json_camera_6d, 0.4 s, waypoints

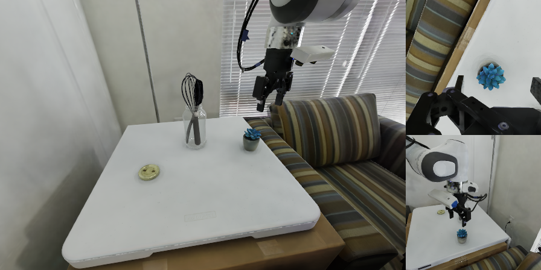R 211 -85 527, 1 87 50, -82 29 -49, 88. Camera 373, -3 -86 -50
{"arm": {"position": [0.211, -0.085, 0.527], "rotation": [0.574, 0.399, -0.715, -0.819, 0.294, -0.493], "gripper": 0.088}}

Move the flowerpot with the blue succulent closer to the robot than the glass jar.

{"arm": {"position": [0.184, -0.060, 0.579], "rotation": [0.568, 0.402, -0.718, -0.822, 0.305, -0.480], "gripper": 0.088}}
